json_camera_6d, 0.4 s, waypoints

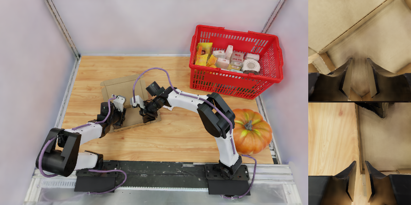R -52 90 981, -68 54 49, -16 -76 62, 20. L -182 81 1032, 29 -24 93, 93 32 -21, 31. Camera 952, -2 -50 -87
{"right": {"position": [-0.052, 0.090, 0.981], "rotation": [-0.712, -0.345, -0.611, -0.164, -0.765, 0.623], "gripper": 0.020}, "left": {"position": [-0.182, 0.081, 1.032], "rotation": [0.242, -0.917, -0.318, 0.926, 0.316, -0.205], "gripper": 0.031}}

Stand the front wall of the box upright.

{"right": {"position": [-0.021, 0.059, 0.968], "rotation": [-0.625, -0.651, -0.431, 0.198, -0.667, 0.719], "gripper": 0.026}, "left": {"position": [-0.191, 0.099, 1.036], "rotation": [0.245, -0.940, -0.239, 0.937, 0.293, -0.192], "gripper": 0.030}}
